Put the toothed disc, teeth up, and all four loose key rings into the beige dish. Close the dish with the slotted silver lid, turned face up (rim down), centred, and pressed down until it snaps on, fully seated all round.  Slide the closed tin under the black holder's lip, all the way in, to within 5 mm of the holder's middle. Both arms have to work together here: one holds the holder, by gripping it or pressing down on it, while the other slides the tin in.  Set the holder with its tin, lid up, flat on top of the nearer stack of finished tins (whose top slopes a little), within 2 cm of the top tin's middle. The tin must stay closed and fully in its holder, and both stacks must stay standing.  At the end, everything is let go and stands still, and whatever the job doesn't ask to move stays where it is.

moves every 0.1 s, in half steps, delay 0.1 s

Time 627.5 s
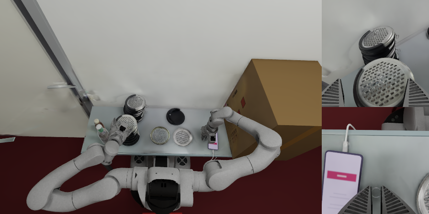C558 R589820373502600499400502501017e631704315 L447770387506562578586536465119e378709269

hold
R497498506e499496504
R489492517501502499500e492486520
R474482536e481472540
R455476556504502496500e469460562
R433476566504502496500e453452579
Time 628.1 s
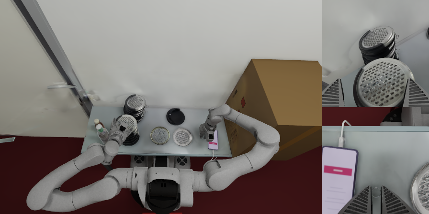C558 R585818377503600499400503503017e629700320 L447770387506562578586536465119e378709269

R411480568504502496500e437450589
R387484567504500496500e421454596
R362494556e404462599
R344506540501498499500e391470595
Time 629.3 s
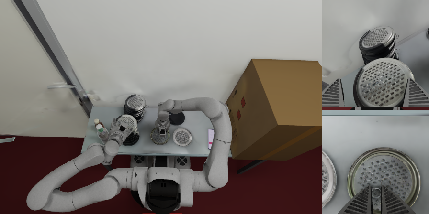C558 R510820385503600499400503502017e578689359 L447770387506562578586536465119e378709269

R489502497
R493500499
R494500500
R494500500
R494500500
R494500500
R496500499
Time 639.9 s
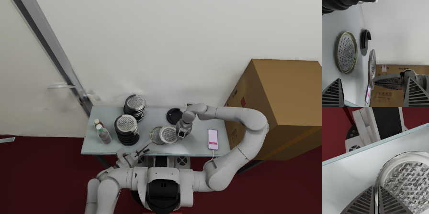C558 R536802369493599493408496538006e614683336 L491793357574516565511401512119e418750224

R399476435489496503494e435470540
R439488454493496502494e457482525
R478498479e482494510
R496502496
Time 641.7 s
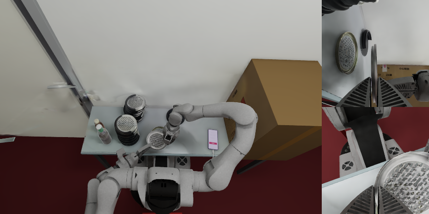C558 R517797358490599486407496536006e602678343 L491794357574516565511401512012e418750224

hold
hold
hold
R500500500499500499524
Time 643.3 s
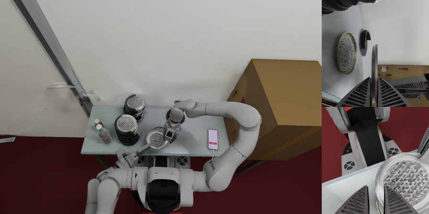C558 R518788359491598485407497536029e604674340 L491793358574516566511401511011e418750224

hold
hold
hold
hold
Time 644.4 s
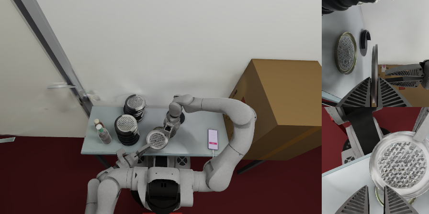C558 R520790372494599488410500543029e596671343 L491793358574516566511401511011e418750224

R508498631518510487500e420478521
R502494588514504491500e445486511
R497496538506500497500e473494505
R497500509
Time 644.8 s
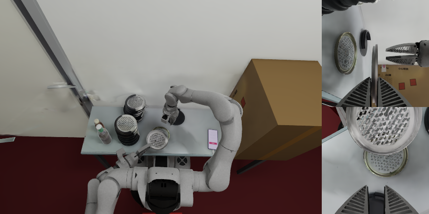C558 R522790394501600497413502549029e583667346 L491793358574516566511401511011e418750224

hold
hold
hold
R499502504e497502503
R499508518e493512510
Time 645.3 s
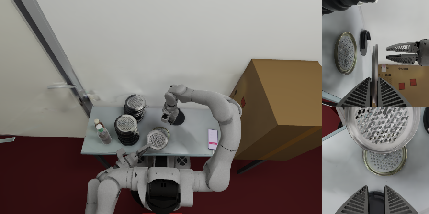C558 R521790395501600497413502549029e582667347 L491793358574516566511401511011e418750224

R497516535e488526522
R497528550499502501500e484540532
R503538561e480554539
R505546568497500500500e476564543
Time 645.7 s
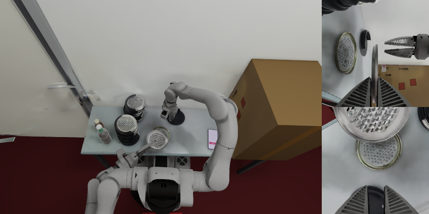C558 R520792403500600498413501550029e580672351 L491793358574516566511401511011e418750224

R506552569e473574543
R506556566e471580542
R510560562499496499500e471584536
R510560556e470584532
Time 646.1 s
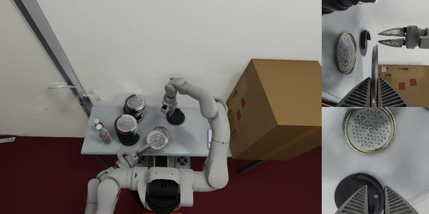C558 R521801418499600498413500550029e575686358 L491793358574516566511401511011e418750224

R510558548499496499500e471580525
R508552535500494497500e474574519
R506544525500494497500e478564515
R503534517e482550510
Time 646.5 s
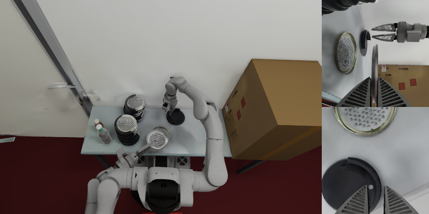C558 R523810428500600498412501547029e570699363 L491793358574516566511401511011e418750224

R503524508e487532505
R501512499e493516502
R501506496
R503504497
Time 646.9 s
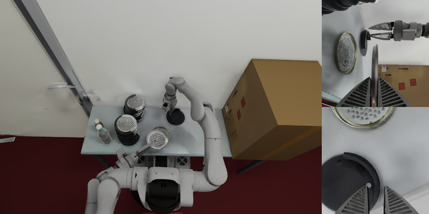C558 R524814430501600498411501546029e569705364 L491793358574516566511401511011e418750224

R503504497
hold
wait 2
R499512504
R496524507
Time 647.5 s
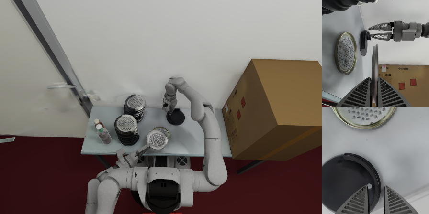C558 R524814430501600498411502546029e569705364 L491793358574516566511401511011e418750224

R493524504
R494516500
R497510497
R499504499500498500471
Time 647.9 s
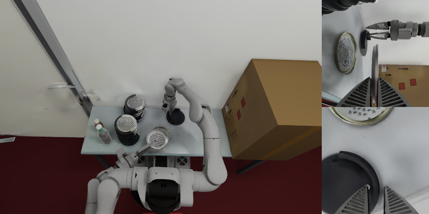C558 R524818431501600498412502547029e567710364 L491793358574516566511401511011e418750224

R497502500500498500471
R499500501500500500487
R499500499500500500487
R499500499500500500487
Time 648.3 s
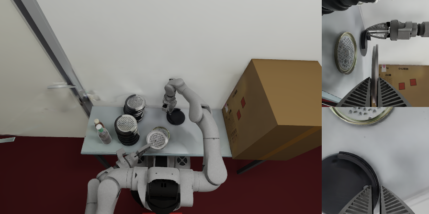C558 R524818431501600498411502546013e567710364 L491793358574516566511401511011e418750224

R497488500 L500500500525506523490
R497476500 L500500500549512544490
R497470500 L499488504554512542490
R487480496500512500490 L497488506555512544490
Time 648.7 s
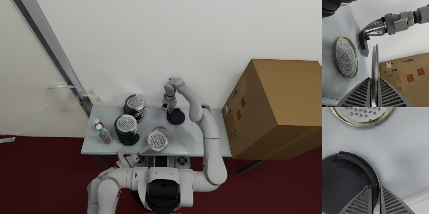C558 R523817431502600498411502546013e567709364 L492795357575517564526404495011e421752223

R479490491500524500490 L497488506559512548490
R477494489500524500490e490458496 L500486503554512542490
R477494489503524500490e489458495 L500486500554512542490
R476494491504526498490 L500490500559514548490
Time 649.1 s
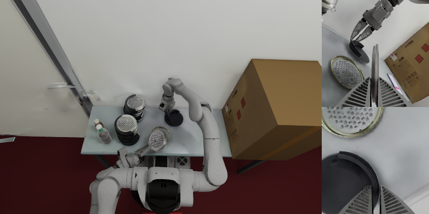C558 R520815428501600497419503558013e566703364 L491794357575517564555430454011e422748221

R477494489500526500490 L501490499555512544490
R479494491500526500490 L501492499555512544490
R476496488500528500490 L500492500559514548490
R477496489503526500490 L503492500554514542490e516514501
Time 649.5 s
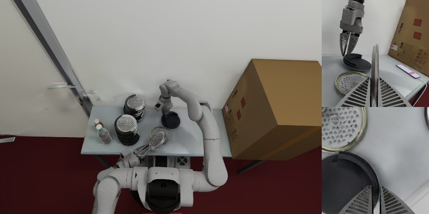C558 R515815426500600496431503572013e564699363 L491793357575517564566475429011e422747220

R477496492503526500490 L503490500555514544490e517520502
R474494489501526499490 L500490503559514548490
R477496489501524499490 L501490501555512544490
R477496489500526500490 L500490503556512542490
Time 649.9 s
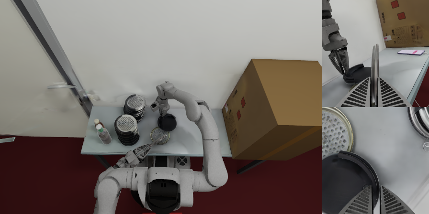C558 R510815424500600497446503584013e561696362 L492793356576518562558526422011e425750221

R477496489500528500490 L497492503559514548490
R479496491501526499490 L496492504556512545490
R477498489501526499490 L497490503556512545490
R476498488503526500490 L497492503559514548490
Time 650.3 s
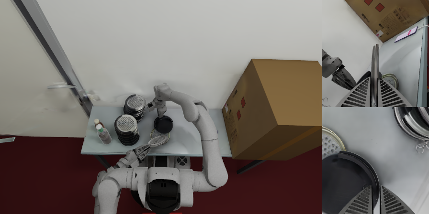C558 R506815421500600497462503592013e558695362 L493793356576519562535569437011e428755223

R480498489503524500490e492508500 L499490501555514544490
R480496489501526499490e492514503 L499488501555514544490
R484502488499530499490 L500490500559514548490
R483502489500526500490 L503488503556512542490e554536518
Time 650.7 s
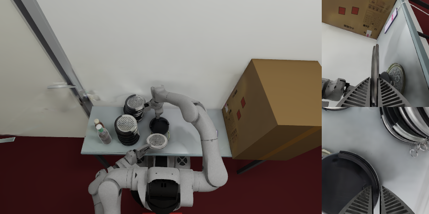C558 R501814419499600498479502598013e555697362 L492794355576521562501594467011e435763226

R478500488500526500490 L507484504533508520490e510508504
R477500487500528500490 L503488497512504508490
R478502488501526499490 L498498496
R480502486501526499490 L496502499
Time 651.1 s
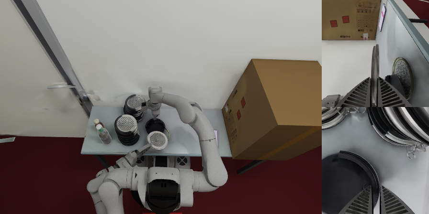C558 R496814416498600498498502600013e551699362 L493793356576518563487598486011e440766227

R478500485500528500490e482532502 L496502499e463476487
R480500486500524500490e484534502 L496502499e453468486
R488506486499528499490 L501500496
R481504485499530499490
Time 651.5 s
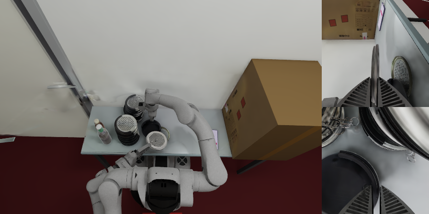C558 R492814414498600498516502599013e547703361 L492793356575520563486598486011e435763225

R480502486499526499490 L503496500e459474494
R478502485500524500490 Le447466492
R474502481500526500490 L500504497
R475502479499524499490
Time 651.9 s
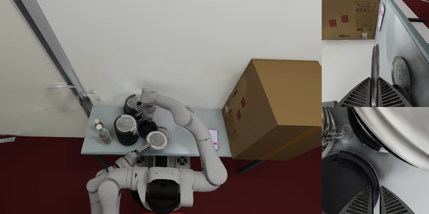C558 R488814412498600499534502594013e541708360 L493793355575519563486598486011e430759225

R475504482499526499490 Le456472497
R470502480499528501490 Le449466499
R471502478499524501490 L500502497
R475504479499524501490
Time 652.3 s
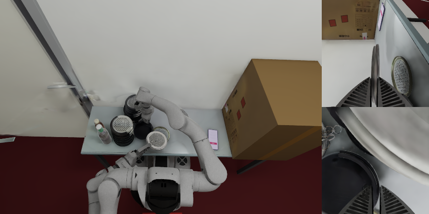C558 R484814410498600500550501587013e535713358 L492793356575519563486598486011e426756224

R473504480499528501490
R476498488500524500490 Le468480502
R480494492504524501490 Le468478502
R490494499503514500490
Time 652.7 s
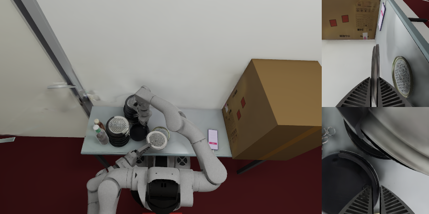C558 R479815405496600500566503575013e532714357 L493793356575519563486598486011e423754224

R495496506
hold
hold
hold
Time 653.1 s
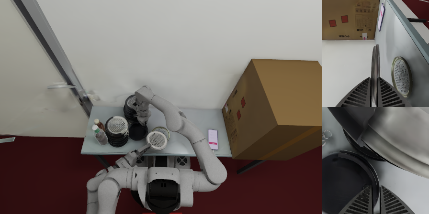C558 R478814405496600501569502573013e533715357 L493793355575519563486598486011e421753224

hold
hold
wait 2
R513498501
R524498501
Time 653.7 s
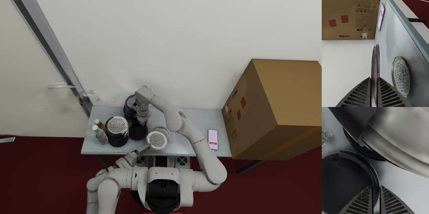C558 R478815405496600500569502573013e533714357 L493793355575519563486598486011e421753224

R524494509
R524492509
R526490508
R530488509
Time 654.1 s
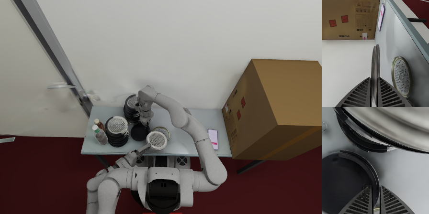C558 R483815404496600500568503573013e540710360 L493793355575519563486598486011e421753224

R530488509
R527488509
R527488512
R529490511501504499490
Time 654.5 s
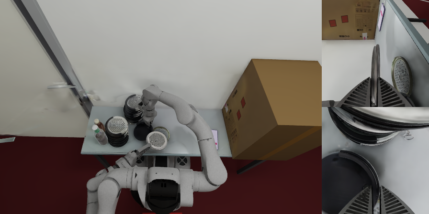C558 R489813405496600500569503573013e547706362 L493793355575519563486598486011e421753224

R530490512e517474500
R532492513501506499490e517474500
R529488513
R530490512500506500490
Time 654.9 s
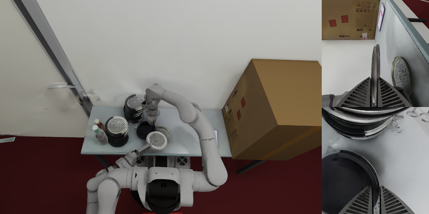C558 R494812406497600499570502571013e550702362 L493793355575519563486598486011e421753224

R533490512
R520494508
R521496506e507482498
R529496508e511478497
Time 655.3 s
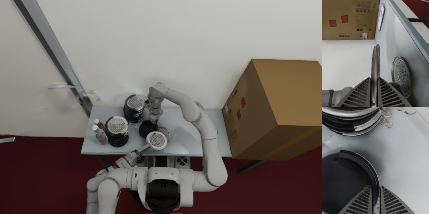C558 R499812406497600499572503569013e554700362 L493793355575519563486598486011e421753224

R532494513
R532494513
R533496512
R531496510
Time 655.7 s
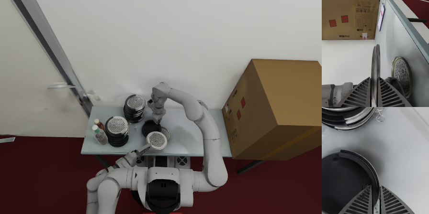C558 R505811407497600499572503569013e558697362 L493793355575519563486598486011e421753224

R524498509e507478496
R526498508e505474494
R524494512
R530494512
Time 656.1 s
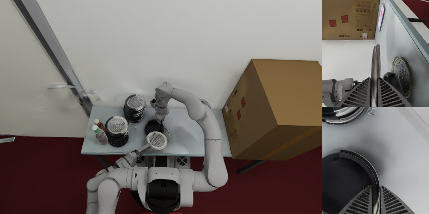C558 R510812408497600499572503569013e561694362 L493793355575519563486598486011e421753224

R533496512
R533496509e511480494
R533498509e510476493
R522494512
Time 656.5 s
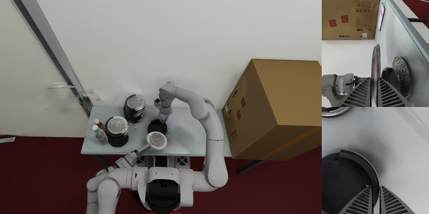C558 R516812409497600498572503569013e565691361 L493793355575519563486598486011e421753224

R521494509
R530496509
R534498510
R531498510e508484494
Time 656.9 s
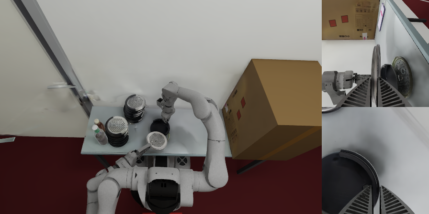C558 R521811410497600499572503569013e568689360 L493793355575519563486598486011e421753224

R530496509e507482493
R527494512
R524496509
R526496508
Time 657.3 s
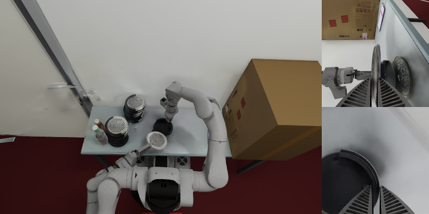C558 R527811410497600499572503569012e571687359 L493793355575519563486598486011e421753224

R529496508
R533498509
R533498509e508488494
R530496509e508486494
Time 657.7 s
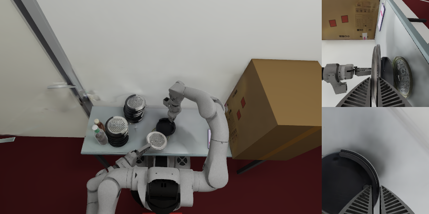C558 R532812411497600499572503569012e574686359 L493793355575519563486598486011e421753224

R527494512
R523496508
R526498508
R529498508
